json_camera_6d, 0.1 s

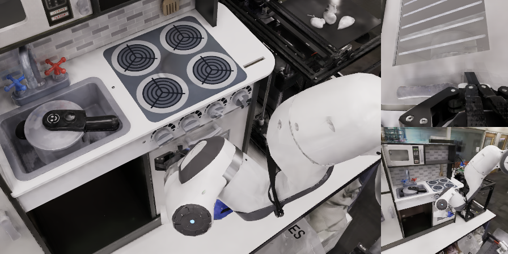R -24 58 1140, -8 -30 95, -100 7 -7, 0. Camera 1344, 0 -59 -81
{"arm": {"position": [-0.024, 0.058, 1.140], "rotation": [0.050, 0.953, 0.300, -0.995, 0.073, -0.066], "gripper": 0.000}}

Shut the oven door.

{"arm": {"position": [-0.039, 0.071, 1.159], "rotation": [0.075, 0.958, 0.278, -0.993, 0.096, -0.063], "gripper": 0.000}}
